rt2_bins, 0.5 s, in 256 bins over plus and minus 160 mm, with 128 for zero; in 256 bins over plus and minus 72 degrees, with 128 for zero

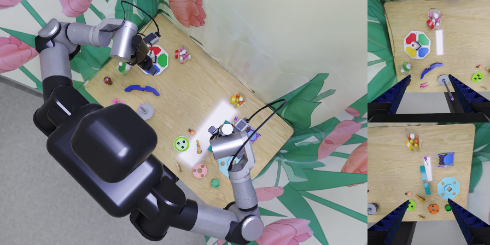R 318 -250 210, 21 1 -98, 0 -100 -1, 103. L 328 233 230, 17 0 -99, 0 -100 0, 103. Camera 157 -153 1235, 9 8 -99, 68 -73 0

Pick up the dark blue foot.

0 124 179 110 131 124 153 139 142 127 121 110 130 111 122
